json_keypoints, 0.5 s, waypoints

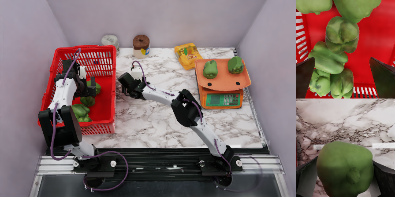R 435 133 36, 76 10 -64, 2 -99 -13, 81. L 328 383 120, 39 7 -92, 11 -99 -3, 100. Camera -159 45 959, 49 0 -87, 0 -100 0
{"right": {"points": [342.9, 120.9, 112.9, 433.4, 182.9, 42.8, 435.7, 82.5, 30.0]}, "left": {"points": [281.2, 374.4, 230.2, 334.9, 323.5, 118.2, 321.2, 443.1, 122.0]}}

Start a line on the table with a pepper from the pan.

{"right": {"points": [347.3, 119.8, 103.7, 438.3, 161.8, 31.0, 439.8, 101.4, 23.5]}, "left": {"points": [281.1, 374.5, 230.3, 334.8, 323.3, 118.2, 321.1, 443.5, 122.1]}}
